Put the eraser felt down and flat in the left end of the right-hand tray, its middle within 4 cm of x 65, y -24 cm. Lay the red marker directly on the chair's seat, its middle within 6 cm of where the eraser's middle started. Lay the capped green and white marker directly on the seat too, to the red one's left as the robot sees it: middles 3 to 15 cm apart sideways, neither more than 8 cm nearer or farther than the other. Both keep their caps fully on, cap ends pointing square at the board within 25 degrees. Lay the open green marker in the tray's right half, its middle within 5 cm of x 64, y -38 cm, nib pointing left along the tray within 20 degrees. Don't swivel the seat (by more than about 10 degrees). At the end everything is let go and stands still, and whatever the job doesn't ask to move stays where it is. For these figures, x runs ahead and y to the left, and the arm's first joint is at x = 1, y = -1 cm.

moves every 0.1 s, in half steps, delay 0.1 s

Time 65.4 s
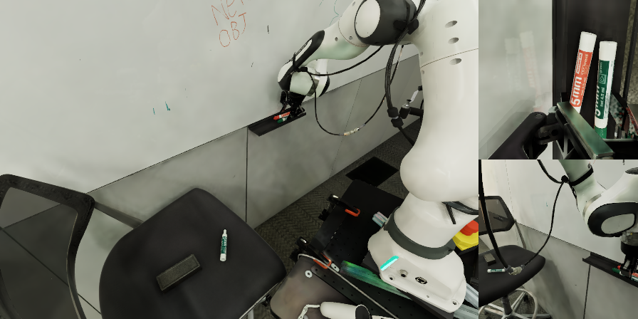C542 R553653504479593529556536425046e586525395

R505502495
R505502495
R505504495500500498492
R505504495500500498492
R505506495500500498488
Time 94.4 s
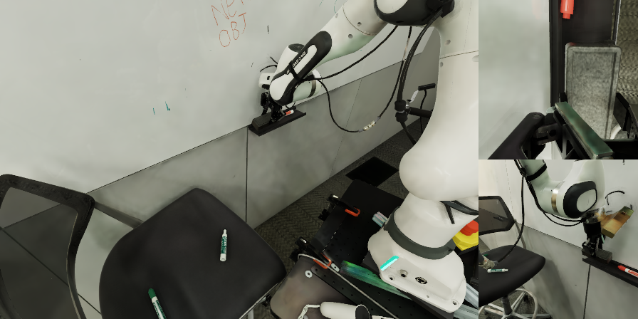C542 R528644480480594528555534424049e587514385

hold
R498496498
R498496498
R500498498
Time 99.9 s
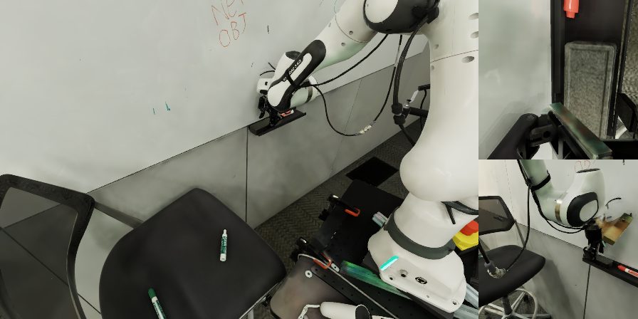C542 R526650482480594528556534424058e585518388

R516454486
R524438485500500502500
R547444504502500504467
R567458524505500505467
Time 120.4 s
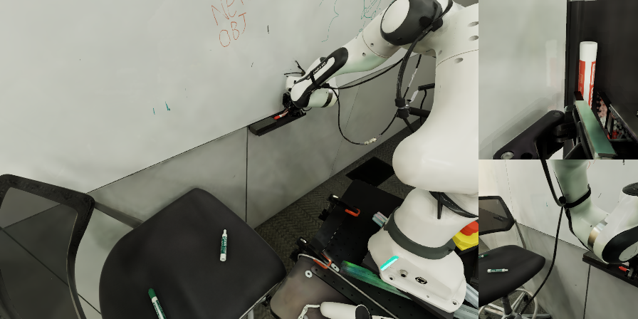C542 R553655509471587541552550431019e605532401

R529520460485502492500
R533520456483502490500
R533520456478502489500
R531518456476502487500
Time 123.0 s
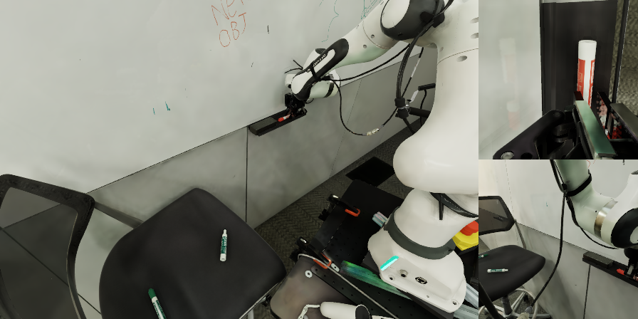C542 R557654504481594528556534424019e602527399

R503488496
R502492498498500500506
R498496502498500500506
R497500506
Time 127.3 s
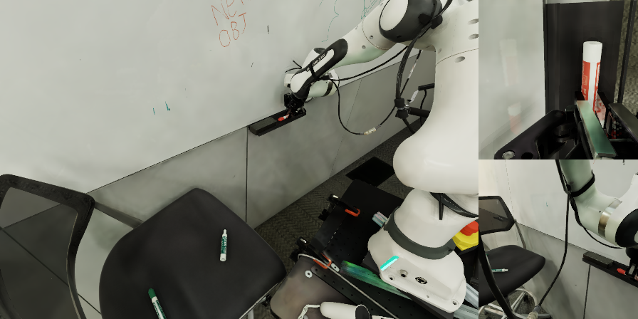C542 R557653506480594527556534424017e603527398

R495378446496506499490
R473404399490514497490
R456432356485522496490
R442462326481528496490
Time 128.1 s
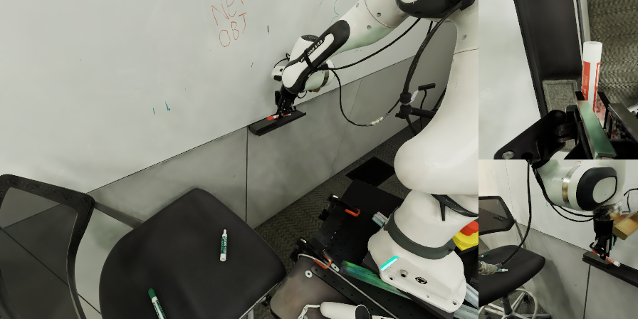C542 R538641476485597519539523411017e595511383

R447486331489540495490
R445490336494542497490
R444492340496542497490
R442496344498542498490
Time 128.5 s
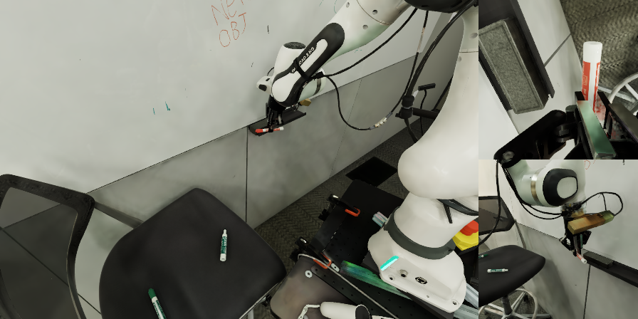C542 R526643451490599514521515404017e587505373

R439498348498544498490
R437500353498544500490
R433502355498544500490
R434504357498544500490
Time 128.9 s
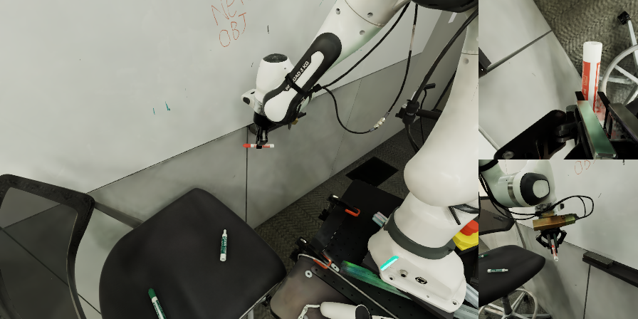C542 R513646428494599511500511401017e581503366

R434504357498544500490
R434506359498544500490
R434506361498544498490
R434508361496544499490
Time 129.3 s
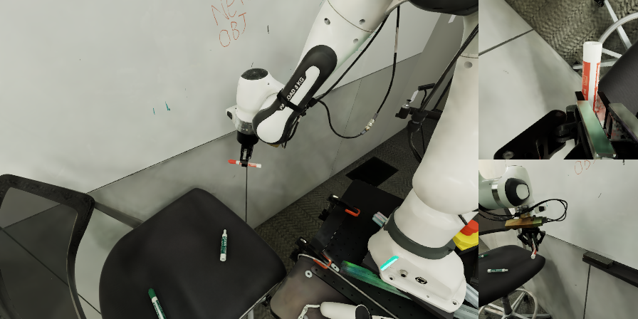C542 R499649406495599510479509403017e575503361

R432512363496544497490
R431516366496544497490
R425520368496544497490
R419522369494544497490
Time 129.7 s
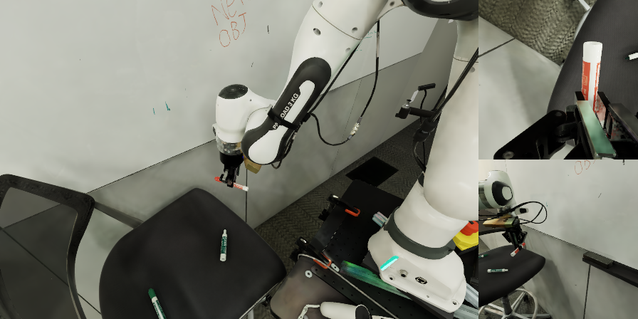C542 R488651383497600507458505409017e568504356

R417522371494544497490
R415524370494544497490
R413524368494544497490
R410524364492544497490
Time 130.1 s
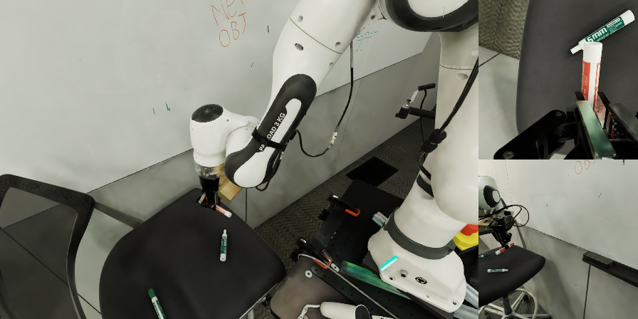C542 R475655362498600505440503420017e559509352

R410526362492544497490
R413540368491542495490
R416554374493538495490
R429578398495528495490
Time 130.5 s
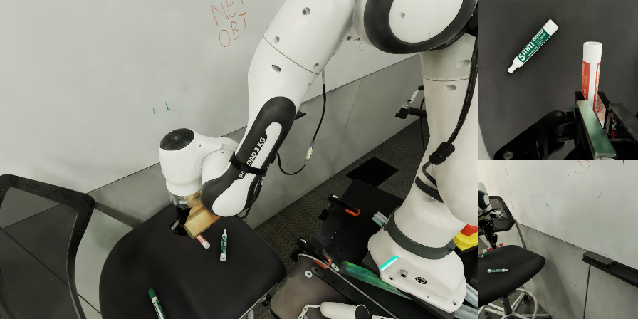C542 R462659341499600501425499434017e549516348

R440596423498520496490
R456600451500512496490
R464594468500508498490
R468574484
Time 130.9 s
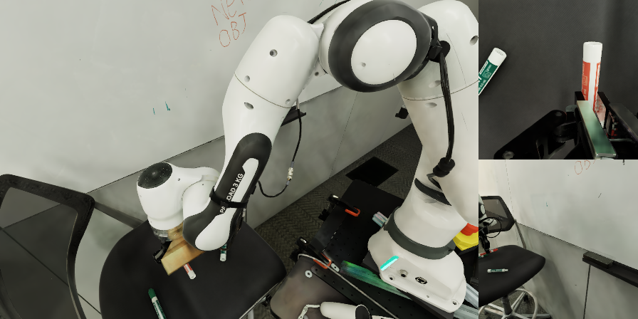C542 R456674329502600499420501440017e539526344

R473558491
R478542499
R482536502
R486530502
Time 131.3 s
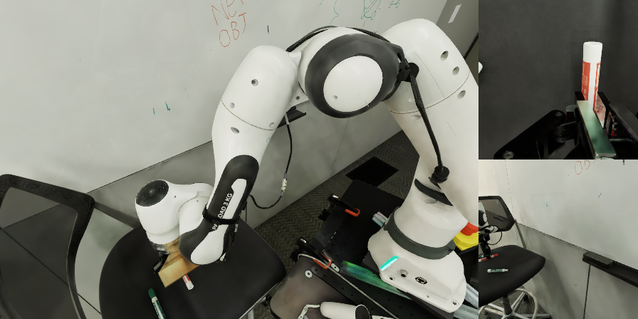C542 R454682328502600498419501441017e534534343

R488526501
R488516501
R490506501
R490500503
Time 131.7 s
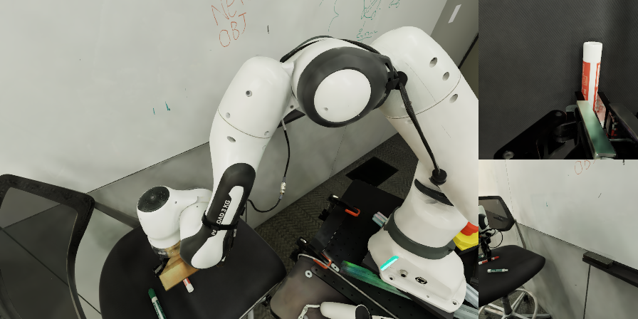C542 R454686328502600498419501441017e532537343

R490496503
R490498503
R490498503
R492498503
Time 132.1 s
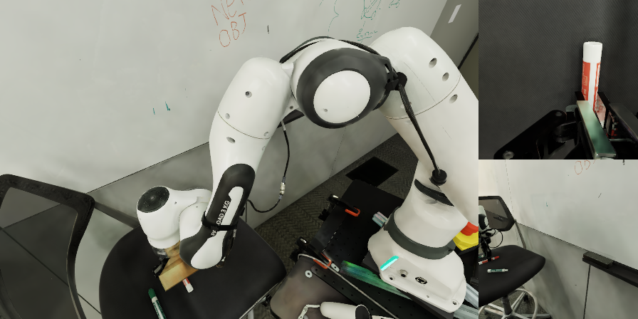C542 R453686328501600499419500441017e532537343

R496498502
hold
hold
hold
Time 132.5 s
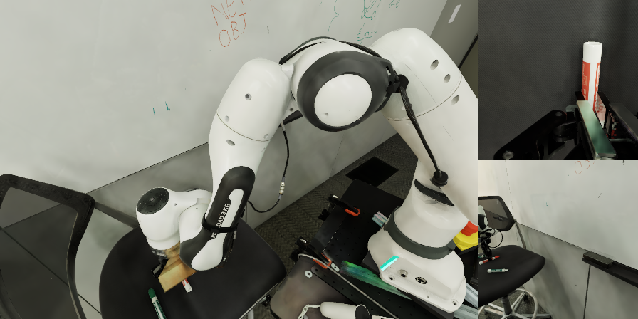C542 R453686328500600500419500441017e532537342

hold
hold
hold
R504498500500500500514
R504496500500500498513
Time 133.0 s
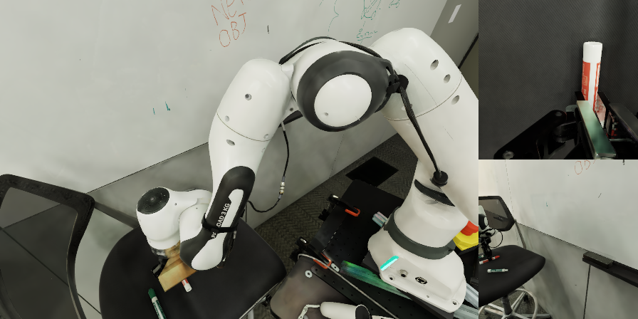C542 R452686328500600500419500441017e532537342

R504496500500500498513
R504494498500500498505
R504478498
R504464500
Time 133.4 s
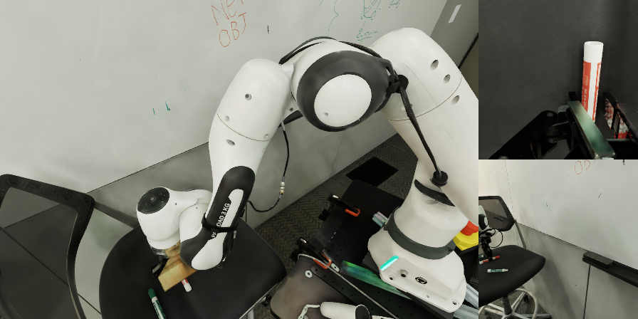C542 R452686328500600500419500441030e532536342

R517442508500508498512
R534424518500514498512
R569430540500530496509
R600440560499542494500
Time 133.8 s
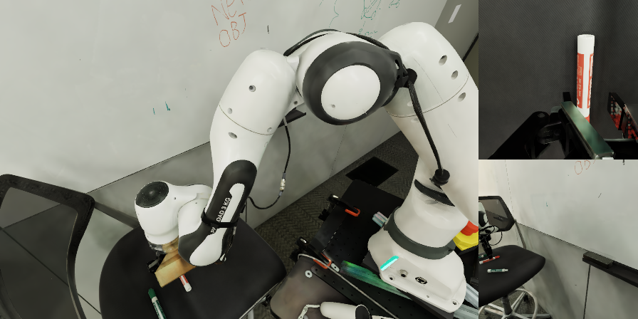C542 R452679330498600500416498446042e535532342

R625458577499554494500
R636472584498560498500
R633478578498558500500
R626482569498556500500
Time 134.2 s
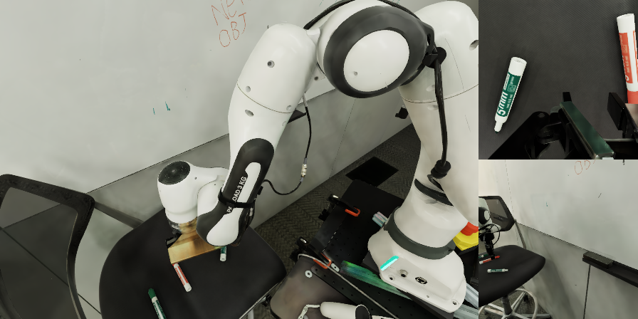C542 R468676344500600501404500472042e541523344

R607480553496548500500
R590480541496542500500
R568480528498532500500
R553482522498524500500
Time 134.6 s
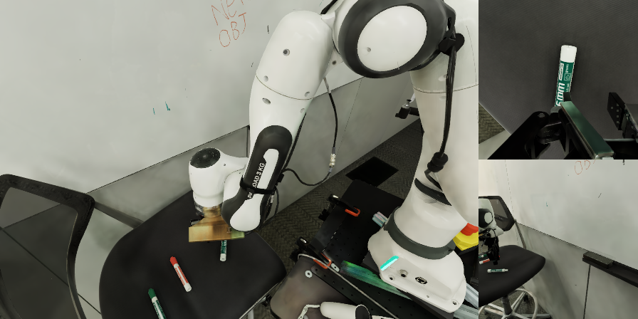C542 R481675353501600500400501494042e546518346

R535484508498514502500
R522486499498508502500
R513488494
R509490495
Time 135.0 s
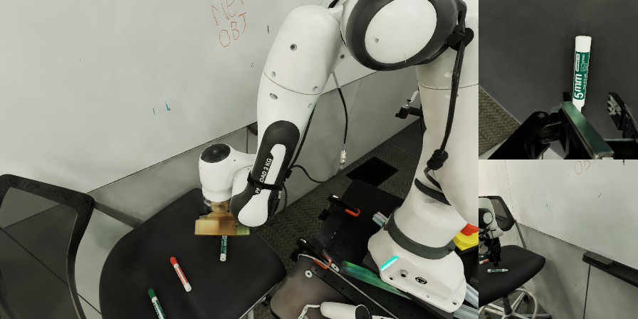C542 R484675354500600500400500500042e548516347

R507490495
R507492495
R507492495
R505494495
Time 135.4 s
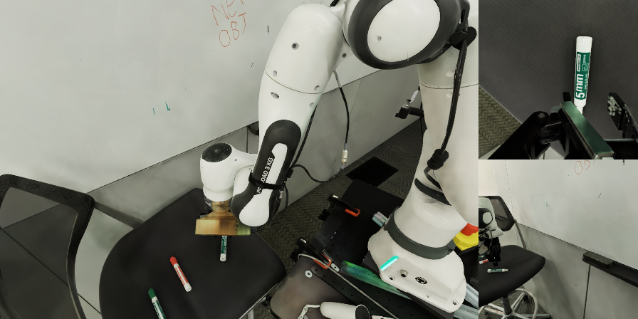C542 R485674354500600500400500501042e549515347

R503496496
R500498496
hold
hold
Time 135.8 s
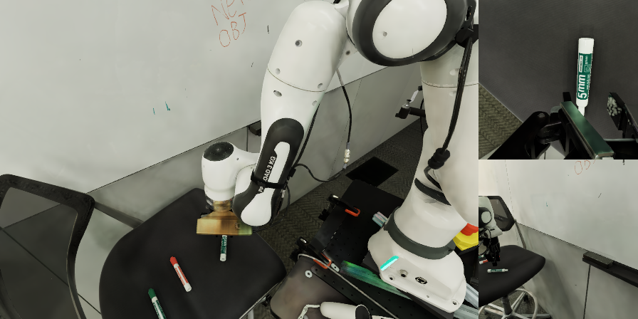C542 R485673354500600500400500501042e550514347

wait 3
R498512500
R498524498
R498538498
R496552499
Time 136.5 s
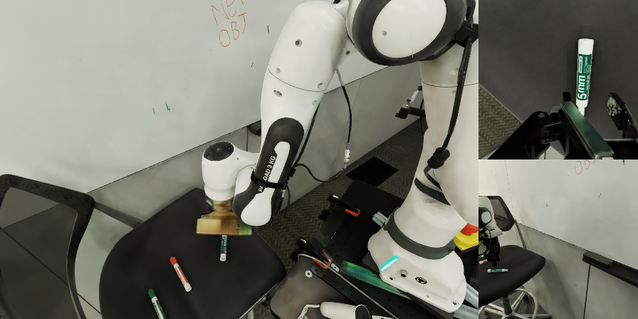C542 R485674353500600500400500501042e549515347

R496560499
R492564501
R488560503
R485556506
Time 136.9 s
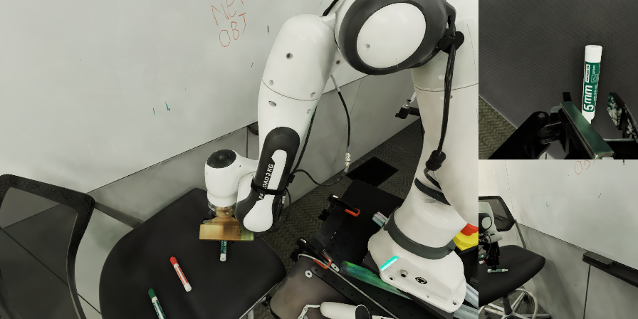C542 R487680352500600498400500501042e546519348

R485546508
R485540508
R487530508
R487522508
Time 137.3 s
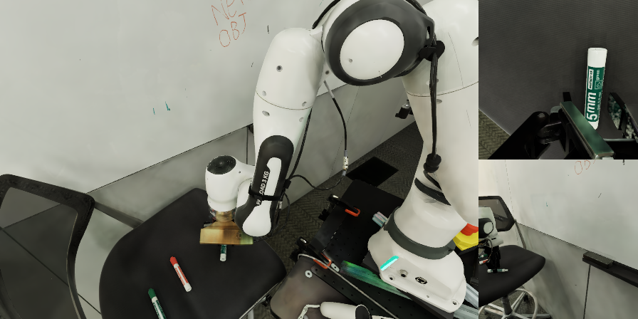C542 R486684352500600498400500501042e543522349

R487516508
R489514507
R489514507
R491514507
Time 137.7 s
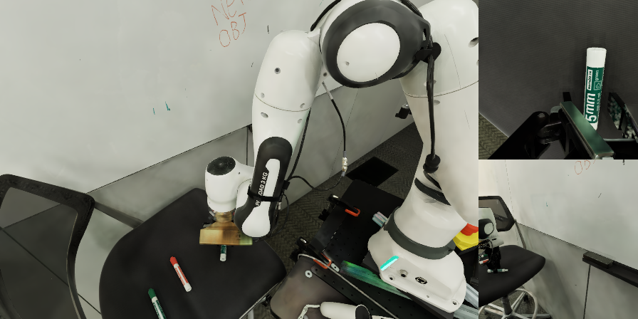C542 R486685353500600498400500501042e542523348

R491514505
R494512503
R496508500
hold
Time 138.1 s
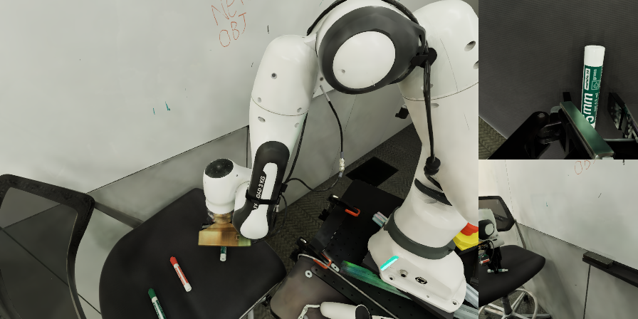C542 R485687353500600500400500500042e541524347

hold
R500496502
R502496500
R502496500
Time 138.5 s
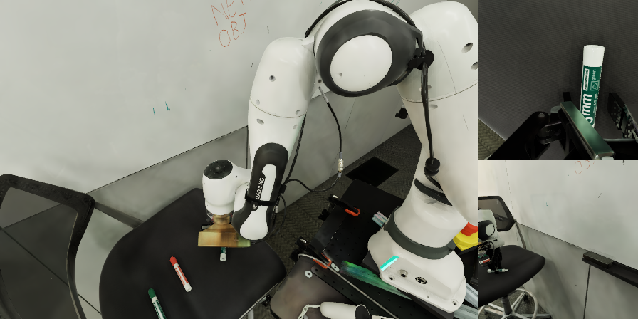C542 R484687353500600500400500500042e540525347

R502496500
R502496500
R502496500
R502496500
R502496500
R502496500
R502496500
R502496500
R502496500
R502496500
R504498500
R504498500
R506498499
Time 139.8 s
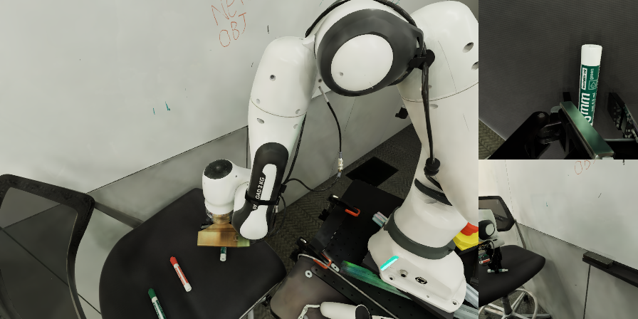C542 R484687353500600500400500501042e541524347

R504500500
R504500498
hold
hold
R500500498500502500460
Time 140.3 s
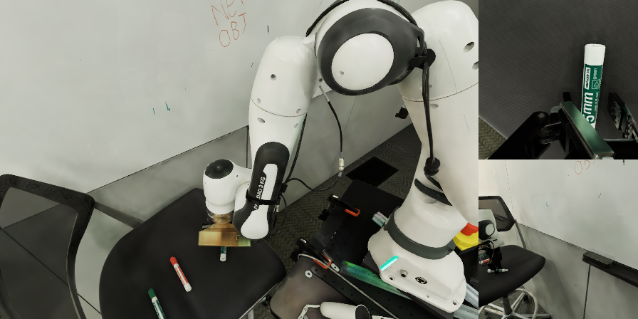C542 R485687353500600500400500501042e541524347

R498500498500502500460
R498500498500502500462
R498500498500500500472
R500500498500500500482
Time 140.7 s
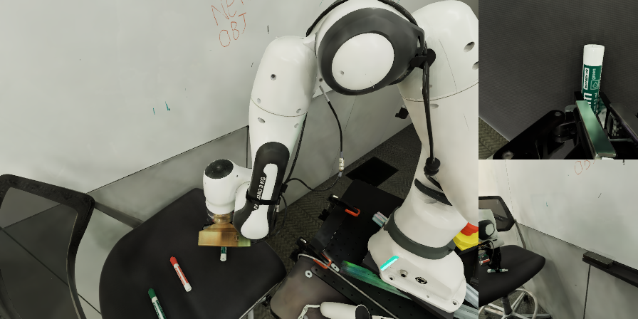C542 R485687353500600500400500501017e541524347

R500500500500500500483
R500500500500500500483
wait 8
R500482500
R500466500
R500434500
R504410500
R521386524500488496490
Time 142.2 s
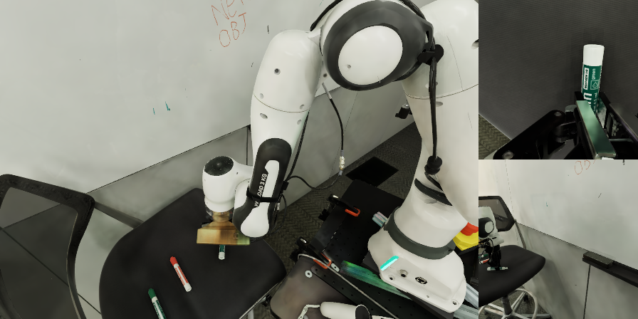C542 R483681353498600500400498501017e545520347

R534372546501476494490
R555388586505456493490
R571410616507440493490
R581436633509430493490
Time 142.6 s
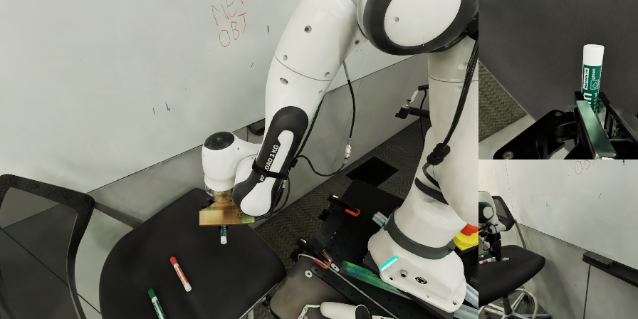C542 R487665363499600502401499485017e556510349

R584452637509426491490
R579460633509424491490
R575460630509422491490
R571458628509422491490
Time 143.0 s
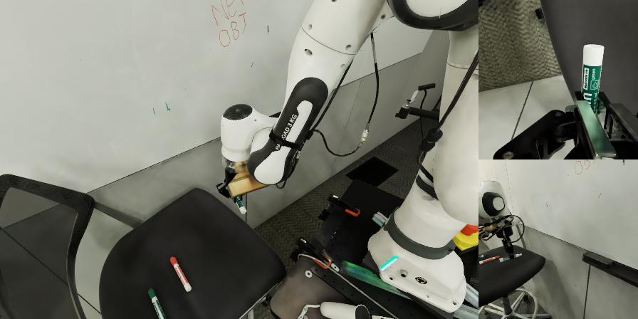C542 R498658384499600507413503452017e566504354

R569456628509422493490
R569454628509420493490
R567454631509420493490
R567456631509420493490
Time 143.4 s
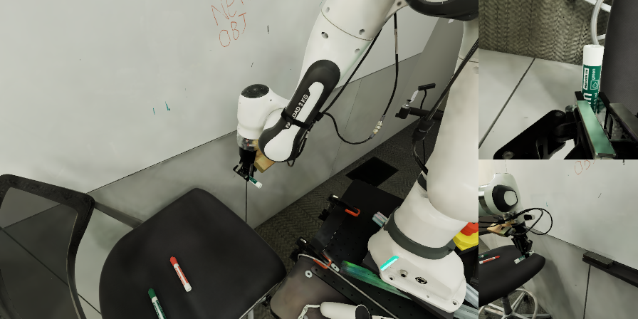C542 R508652404498599511437508423017e574502358

R565456631511420493490
R561458633511420495490
R555458636509422495490
R550458641510422497490
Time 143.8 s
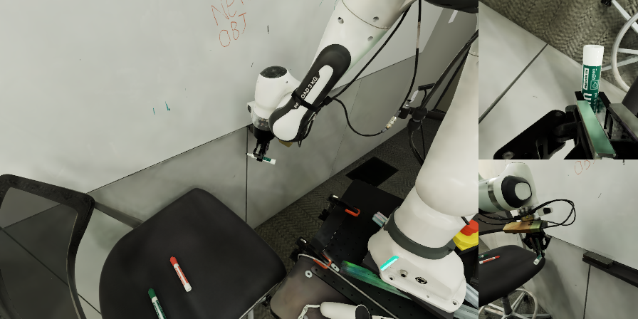C542 R520646424497599515470514405017e581500360

R548460645510422499490
R551462651510422499490
R554466656512424499490
R557474664512428499490
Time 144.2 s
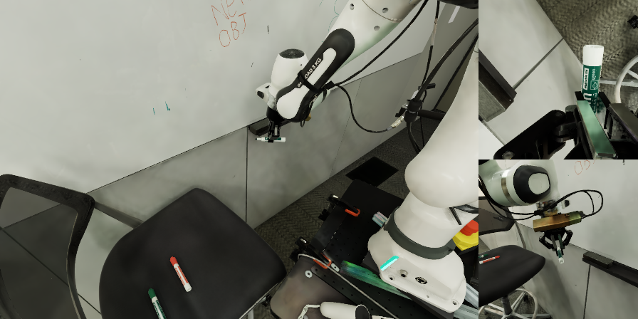C542 R531639445492598519507519402017e587500364

R557484668512430499490
R560498670510438499490
R560508672510446501490
R562518672510454503490
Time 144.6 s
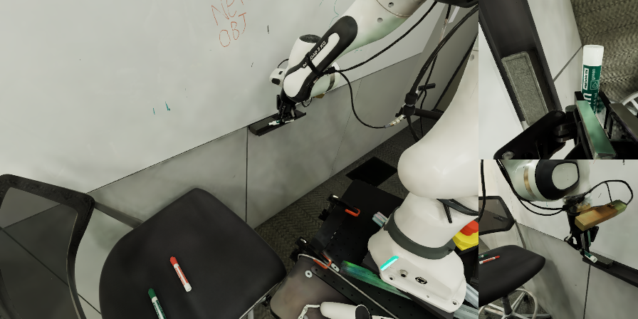C542 R543635468488596523537526411017e593503372

R562524672510462503490
R557534662509468505490
R547540653509472505490
R526558626505480505490
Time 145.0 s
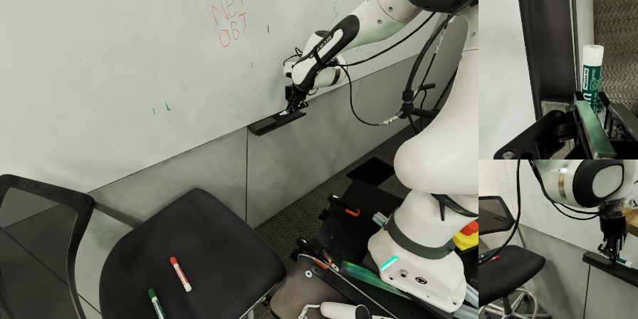C542 R556637489484595528551532420017e599510383

R507572604503484506490
R489572574500488504490
R481568555500492504490
R483548540500494502490
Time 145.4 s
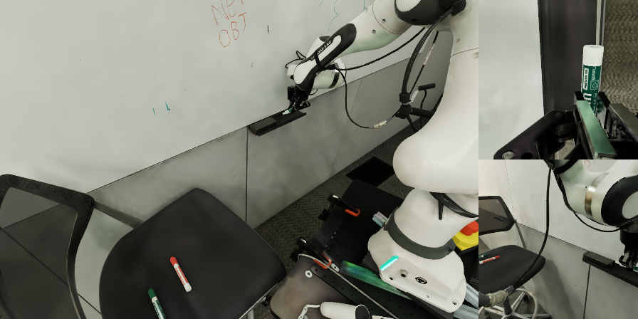C542 R558645499481594527554533423017e602518392

R486530534502494502490
R490516530502494500490
R493510525
R495510521
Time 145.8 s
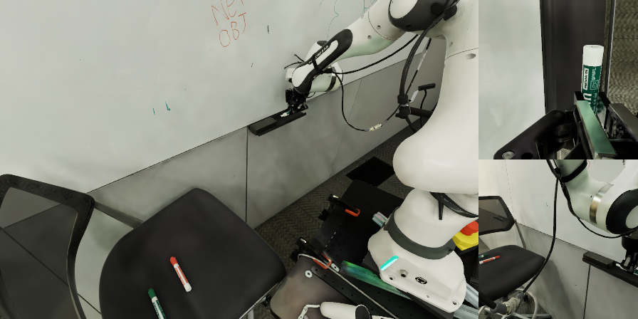C542 R557647501480594527554533423017e602522395

R494512519
R496514515
R497512510
R501508506
